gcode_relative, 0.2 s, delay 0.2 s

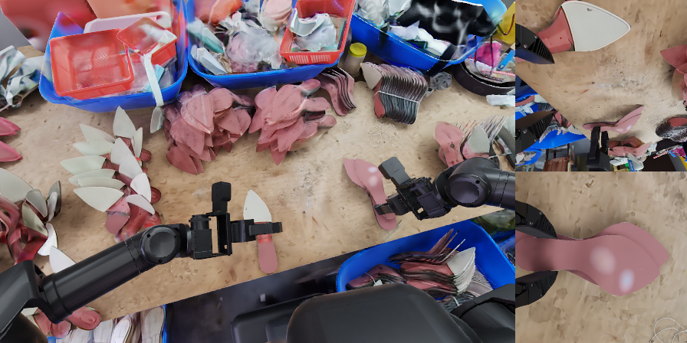R 323 -379 33, 22 -5 -97, 29 -95 11, 48. L 317 9 112, 6 -76 -65, -27 -64 72, 69. Camera 159 80 856, 41 -9 -91, -22 -97 -1

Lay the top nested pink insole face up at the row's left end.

T1 G91 G1 X0.0 Y0.0 Z16.6 A0.0 B0.0 C0.0 S34.4
T2 G91 G1 X3.4 Y-3.9 Z15.3 A-11.5 B-1.8 C-1.6 S68.7
